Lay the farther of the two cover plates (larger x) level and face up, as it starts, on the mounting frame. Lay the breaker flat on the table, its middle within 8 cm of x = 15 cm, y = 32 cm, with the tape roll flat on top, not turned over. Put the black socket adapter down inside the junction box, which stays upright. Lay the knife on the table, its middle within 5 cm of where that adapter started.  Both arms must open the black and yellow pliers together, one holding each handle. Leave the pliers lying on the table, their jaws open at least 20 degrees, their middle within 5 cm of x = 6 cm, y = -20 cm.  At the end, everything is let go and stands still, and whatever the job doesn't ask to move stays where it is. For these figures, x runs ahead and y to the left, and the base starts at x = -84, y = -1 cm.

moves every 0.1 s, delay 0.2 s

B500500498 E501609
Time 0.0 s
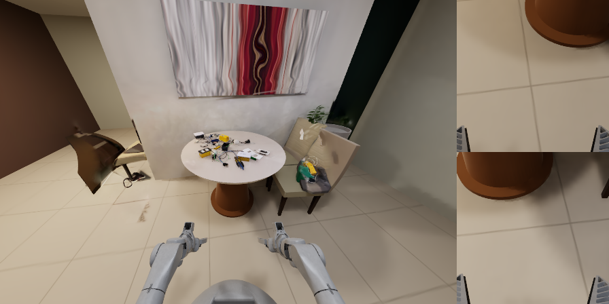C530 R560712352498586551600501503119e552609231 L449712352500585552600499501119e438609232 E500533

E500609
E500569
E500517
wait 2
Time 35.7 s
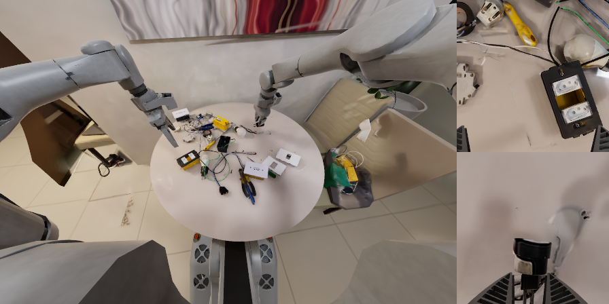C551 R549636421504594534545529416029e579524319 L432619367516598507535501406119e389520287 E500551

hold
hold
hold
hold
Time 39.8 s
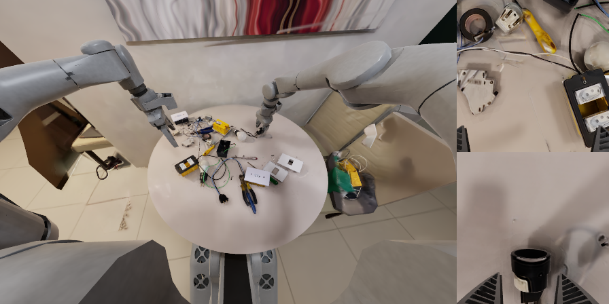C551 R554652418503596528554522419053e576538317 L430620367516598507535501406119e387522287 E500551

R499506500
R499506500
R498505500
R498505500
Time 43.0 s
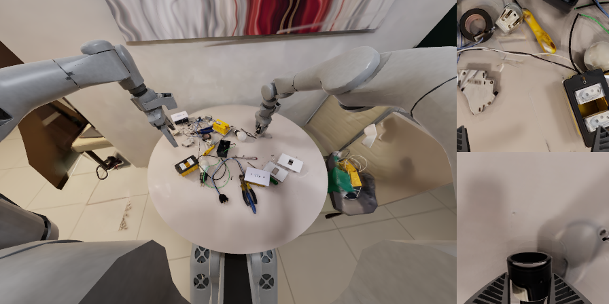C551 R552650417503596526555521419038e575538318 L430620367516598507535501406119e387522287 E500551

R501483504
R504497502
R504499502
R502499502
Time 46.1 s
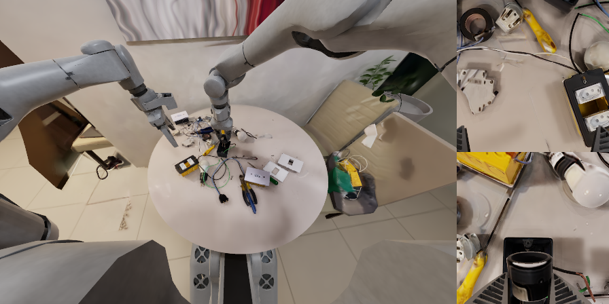C551 R493635379504599516598499480038e549513317 L430620367516598507535501406119e387522287 E500551

R500516502
R501517502500502500490
R501517502e502517503
R501517502
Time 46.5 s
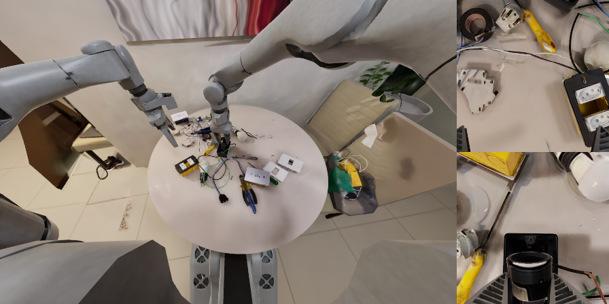C551 R491641378504599515598499480038e548517317 L430620367516598507535501406119e387522287 E500551

R501511501
R502510501
R502512502
R502510502500501500514
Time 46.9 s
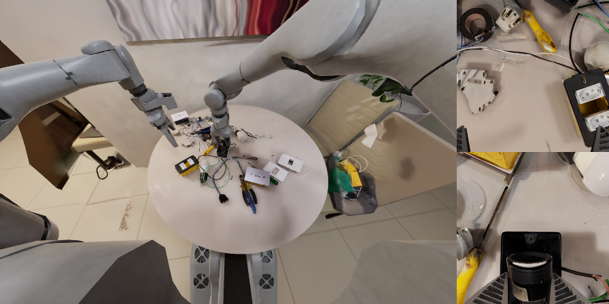C551 R491646378504599515598499479038e547522318 L430620367516598507535501406119e387522287 E500551

R502505503500501500507
R502501502500501500507
R503501501
R503501501
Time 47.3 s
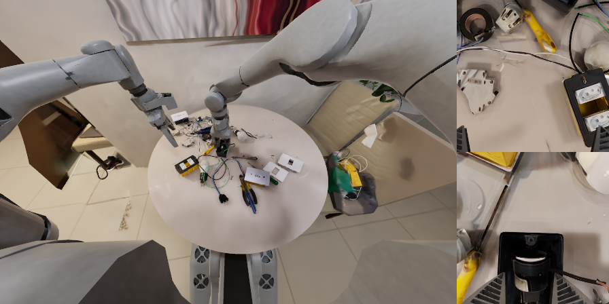C551 R491648378504599515598499479043e547524318 L430620367516598507535501406119e387522287 E500551

R502501501
R502492499500500500496
R501484497
R499472499
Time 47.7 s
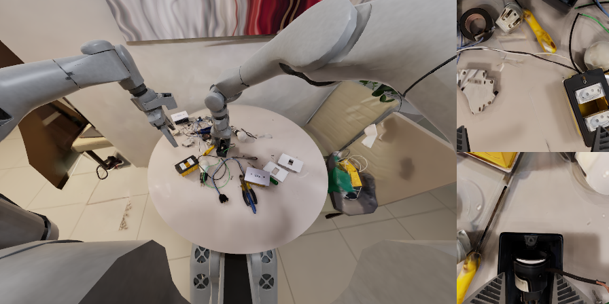C551 R491648378504599515598499479043e547523318 L430620367516598507535501406119e387522287 E500551

R498466500
R502460493501506501500
R500500500500500500500
R500500500500500500500
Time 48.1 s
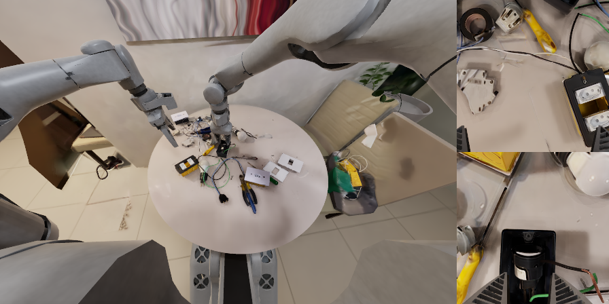C551 R492641377505599515598498479039e549517317 L430620367516598507535501406119e387522287 E500551

R499501493
R498493497
R498496502
R498498501
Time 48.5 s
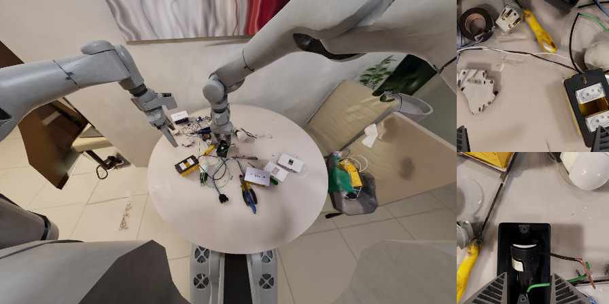C551 R493638374505599514597498477039e550513317 L430620366516598507535501406119e387522287 E500551

R498498501
R498485499500502501500
R500472497
R507467487501509501500
R512469476501516502500
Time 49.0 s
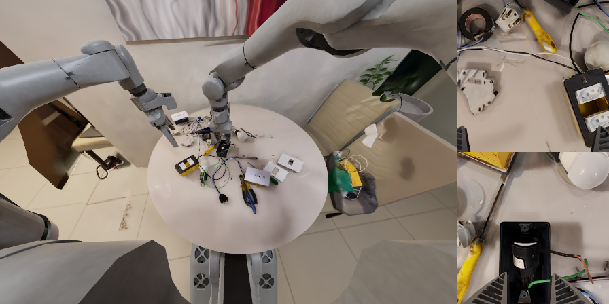C551 R492635373505599513597499476039e550510316 L430620366516598507535501406119e387522287 E500551

R515470473501518502500
R516469474502518502500
R515469474502518502500
R516469474501517501500
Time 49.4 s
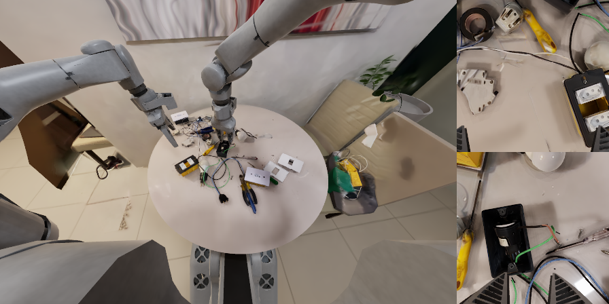C551 R496624362505599511590501456039e555495312 L430620366516598507535501406119e387522287 E500551

R516470474501517501500e507462477
R515470473502518502500e507463475
R516470474502518502500
R515470474502517502500
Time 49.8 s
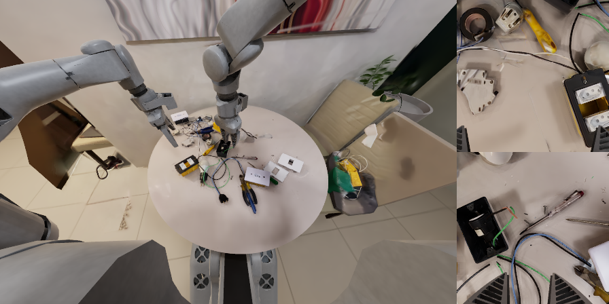C551 R501614351505599510578502437039e558483306 L430620366516598507535501406119e387522287 E500551

R515470474502517502500
R515470473501518502500
R510481486501511501500
R504492499502503500500
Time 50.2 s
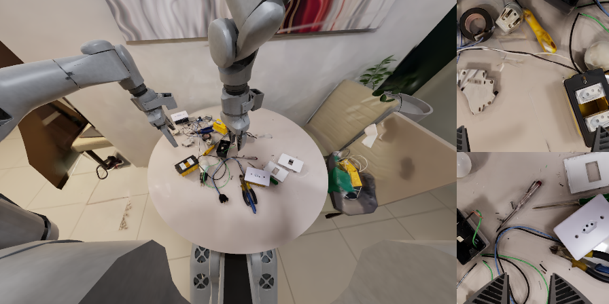C551 R508602337505599509557505418039e563470296 L430620366516598507535501406119e387522287 E500551

R500499502
hold
hold
R497501499500500501500e500501501
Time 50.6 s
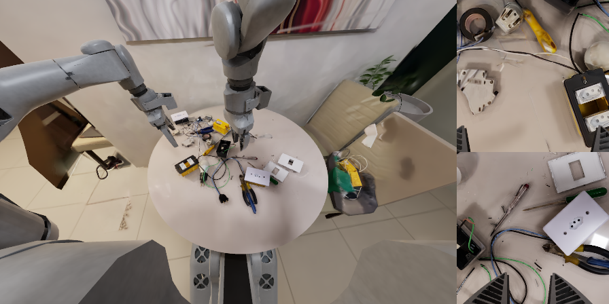C551 R510599335505599510552506415039e565467293 L430620366516598507535501406119e387522287 E500551

R492506492498501503500e501502502
R485514481495502507500e504504505
R476521472492504511500e507507507
R470524465491507514500e509510509
R464523461490509516500e511512511
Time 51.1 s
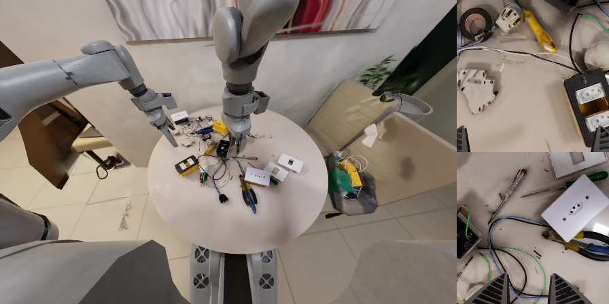C551 R506601332500600508550507414039e565468293 L430620366516598507535501406119e387522287 E500551

R460521459489512518500e513514512
R457517462488517519500e514516513
R457513466488521519500e515518513
R460510475489525517500e516519513
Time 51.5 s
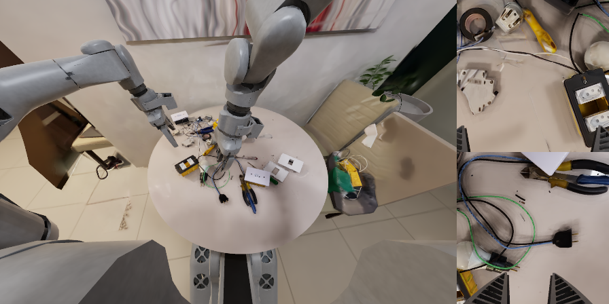C551 R489611315475597495534504406039e570473297 L430620366516598507535501406119e387522287 E500551

R468509484489529515500e516521513
R480510494489533512500e517522512
R493514502490536508500e517522511
R509520506490537503500e517523510
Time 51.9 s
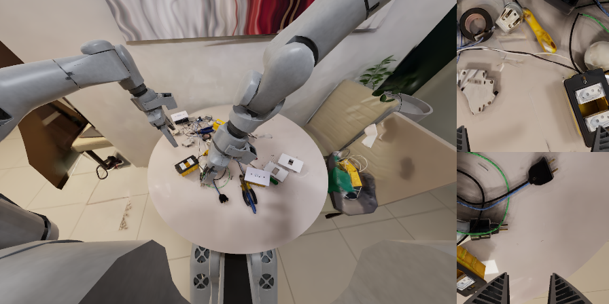C551 R475614308451587497495494400039e576480302 L430620366516598507535501406119e387522287 E500551

R526526506490537498500e517523509
R541531503490536494500e516523508
R554534496490535490500e515522507
R562535487489532487500e514521506
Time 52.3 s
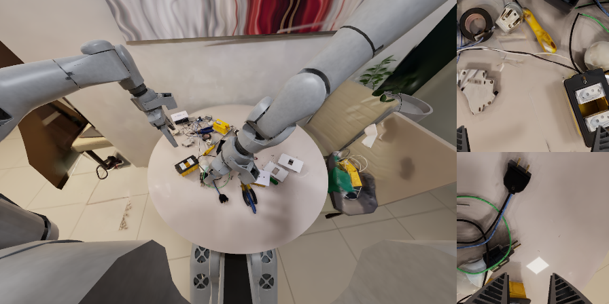C551 R481623310452587512446482418039e582488306 L430620366516598507535501406119e387522287 E500551

R567532479489528485500e513520505
R566527474490524484500e511518504
R561521471491520485500e509516503
R551516472493516487500e508513502
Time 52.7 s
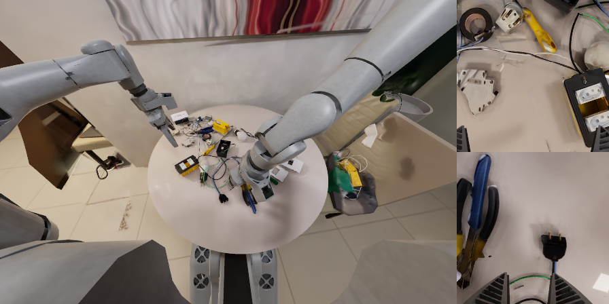C551 R507636305477596515414487452039e588495308 L430620366516598507535501406119e387522287 E500551

R538510477495511490500e506510502
R523506485496506494500e504506501
R510503493498503498500e503502500
R504502498
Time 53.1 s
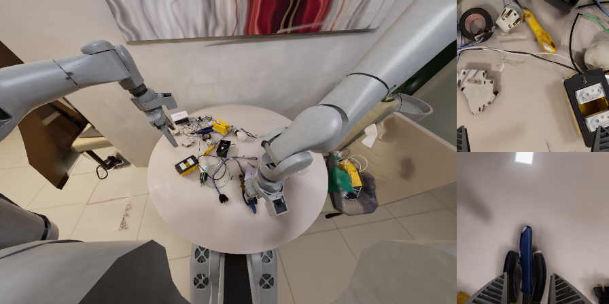C551 R525641295496599509405498470039e590500309 L430620366516598507535501406119e387522287 E500551

R502501499
hold
hold
R501506498
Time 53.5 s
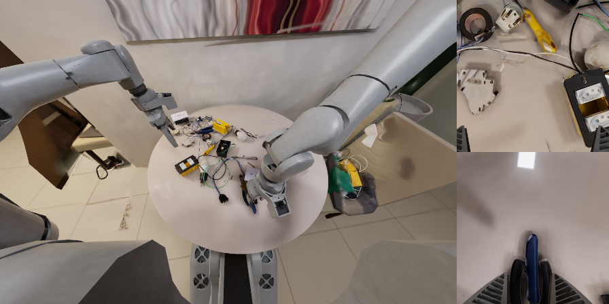C551 R527641294497600508404499471039e590500309 L430620366516598507535501406119e387522287 E500551

R501511495
R501514492
R501515491
R501514492
R500512493
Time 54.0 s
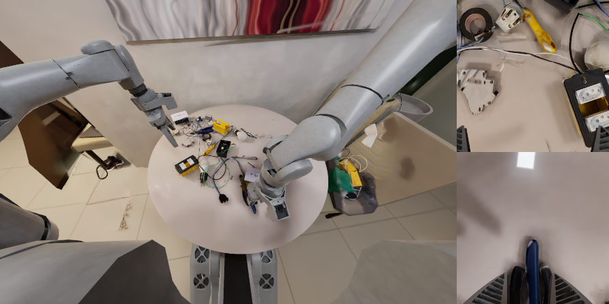C551 R527644293497600508404499472039e589503310 L430620366516598507535501406119e387522287 E500551

R500512494500500500500
R500514495
R500516496
R500514497
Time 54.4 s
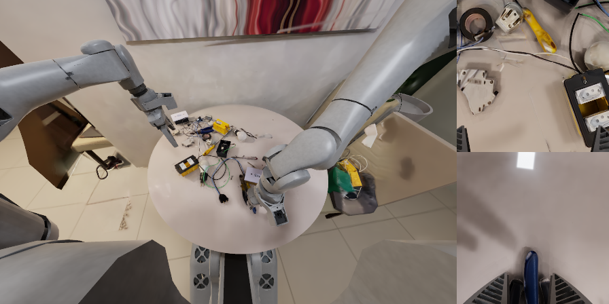C551 R527650290497600508404499473039e587508313 L430620366516598507535501406119e387522287 E500551

R499514499
R499515500
R499514501
R499509500
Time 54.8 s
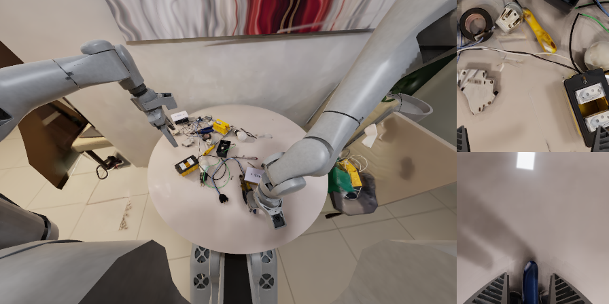C551 R528655290497600508404499473039e585512314 L430620366516598507535501406119e387522287 E500551

R499505500
R499503500500500500461
R500502501500500500461
R500501501500500500481
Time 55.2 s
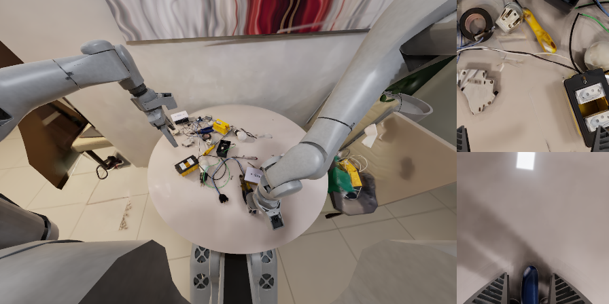C551 R527658289497600508404499473029e584515315 L430620366516598507535501406119e387522287 E500551

R500500500500500500485
R500500500500500500485
R500501500500500500485
R498495500500492500490
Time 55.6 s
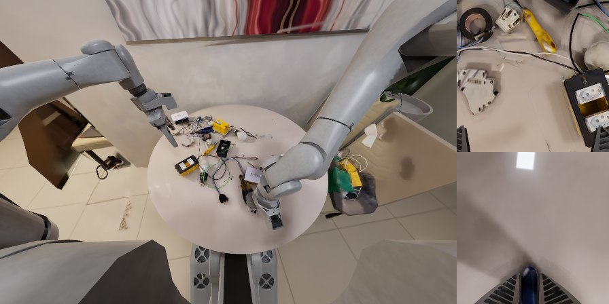C551 R527659290497600508404499473016e583515315 L430620366516598507535501406119e387522287 E500551

R496490499500484500490
R497478501501488500490
R499468502501496500490
R501456507
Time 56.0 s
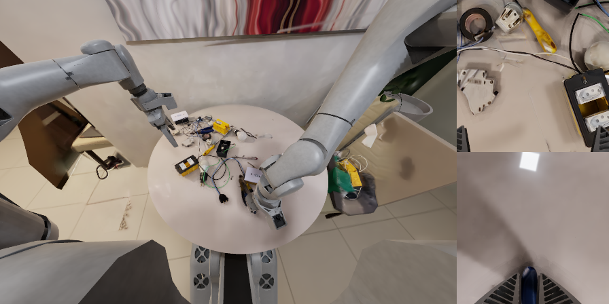C551 R527656289496600507408499462016e583510314 L430620366516598507535501406119e387522287 E500551

R503450514501501500490
R506455530502503500490
R508462542502505500490
R509465547503507501490
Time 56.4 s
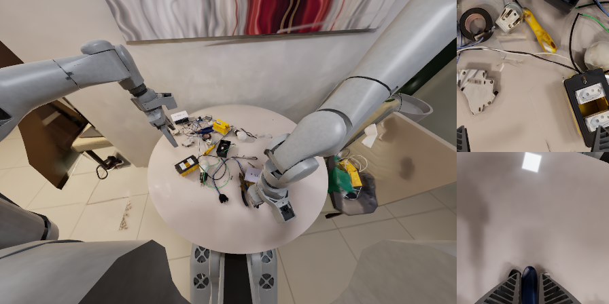C551 R528640292497600507408499461016e589497308 L430620366516598507535501406119e387522287 E500551

R510467547503507501490
R505479529502504501490
R501491511
hold
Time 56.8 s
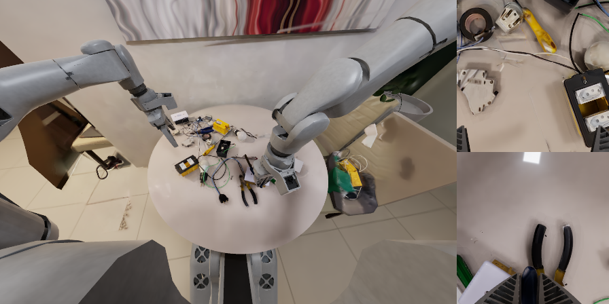C551 R531628308497599510405500468016e598487298 L430620366516598507535501406119e387522287 E500551

hold
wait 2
R500501502e499501501
R500502510500501500490e498503503
R499504521500502500490e497505506
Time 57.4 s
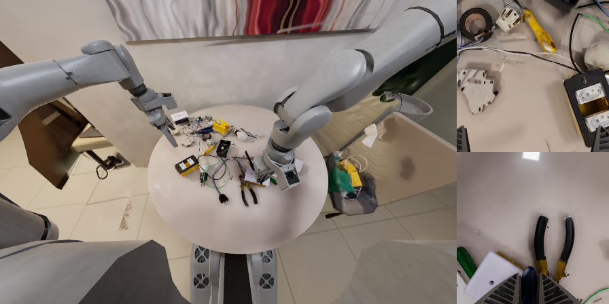C551 R531627310496599510405500469016e599487297 L430620366516598507535501406119e387522287 E500551

R499507530500504500490e496509509
R499509538500505500490e495512511
R500510545501505500490e494514512
R501511552501506501490e493516513
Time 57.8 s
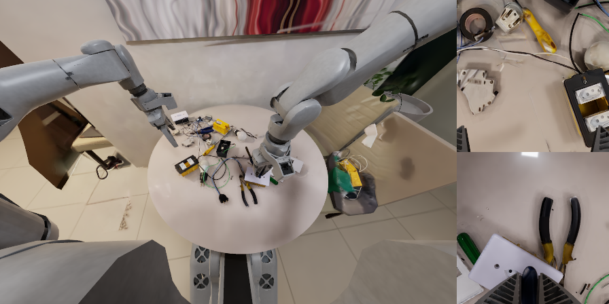C551 R531628319497599511404500473016e598489299 L430620366516598507535501406119e387522287 E500551

R504512556501507501490e493518514
R508513559501507500490e492520515
R511514558501507500490e492522515
R513513557501507500490e492523514
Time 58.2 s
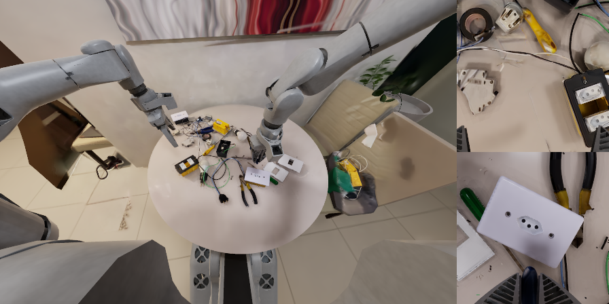C551 R533632341497599513402499482016e596495304 L430620366516598507535501406119e387522287 E500551

R515513556501507500490e492524513
R517512553502507500490e491524512
R519512549502507500490e492524511
R519511544501506500490e492523510
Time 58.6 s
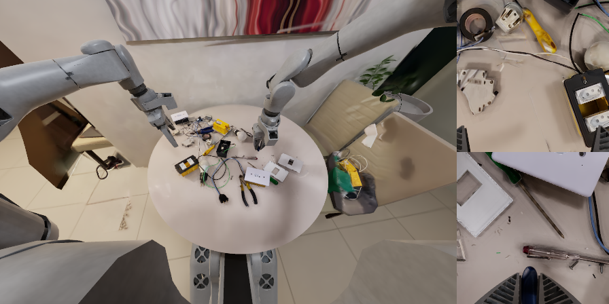C551 R539636361498599515400499492016e593503308 L430620366516598507535501406119e387522287 E500551

R519510539501506500490e492523509
R517508533501505500490e493520507
R515507527501504500490e494518506
R512506520501503500490e495515505
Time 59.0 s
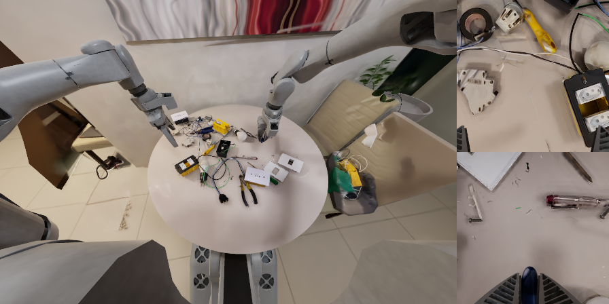C551 R548640382500598518400499503016e590512312 L430620366516598507535501406119e387522287 E500551

R508505514501502500490e496511503
R505503509e497507502
R501502504e497504502
hold
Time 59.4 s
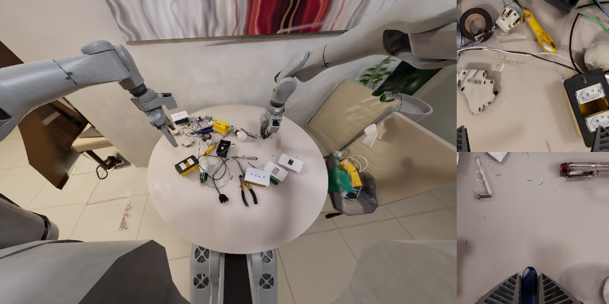C551 R553641389500598519400499507016e589517314 L430620366516598507535501406119e387522287 E500551

hold
hold
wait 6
R500506500
R500512500
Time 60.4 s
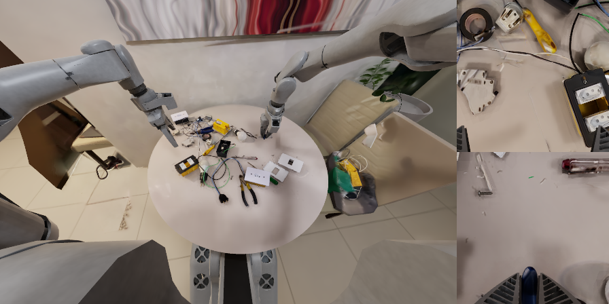C551 R553642390501598519400499507016e588518314 L430620366516598507535501406119e387522287 E500551

R500515501500501499490
R500515502
R500516501
R500513500
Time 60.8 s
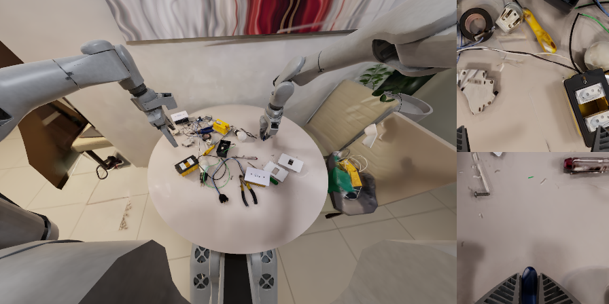C551 R553646390501598519400500507016e587520315 L430620366516598507535501406119e387522287 E500551

R501512501
R501514502
R501516501
R501516500
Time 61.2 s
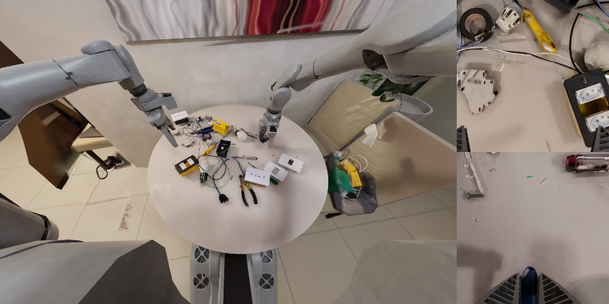C551 R553650390501598518400500507016e586523315 L430620366516598507535501406119e387522287 E500551

R501515501
R501512501
R502510500
R502505501500501500520
